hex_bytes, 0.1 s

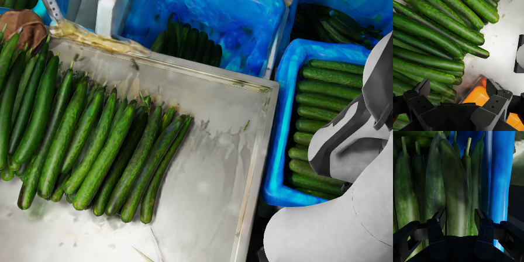R 361 1132 294, -1 99 -16, -26 -15 -95, 46. L -390 808 284, -1 100 -1, 22 -1 -98, 85. Camera 1440, 0 94 34, 100 0 0

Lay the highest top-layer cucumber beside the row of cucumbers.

80080080080080080082D800800800800800800003
